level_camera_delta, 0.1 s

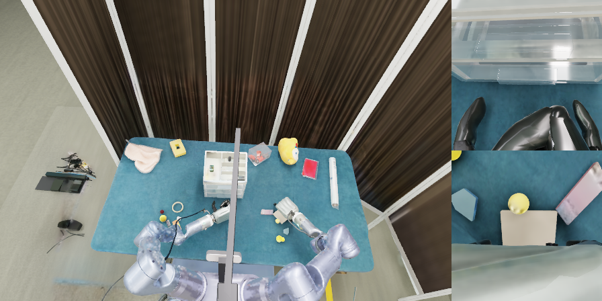R 333 1332 531, 1 100 -1, -61 1 79, 90, tips -11 80 132, -18 154 138, -23 80 86, -37 79 75, -49 78 59. L 18 1304 578, -6 69 72, 100 6 2, 91, tips 31 75 131, 42 152 135, 40 80 83, 47 80 63, 64 78 56. Camera 1352, 2 82 57, 100 -2 0

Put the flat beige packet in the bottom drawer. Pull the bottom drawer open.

R497505499500500501497t500499501 L500500500500500500498t500500500i500500500
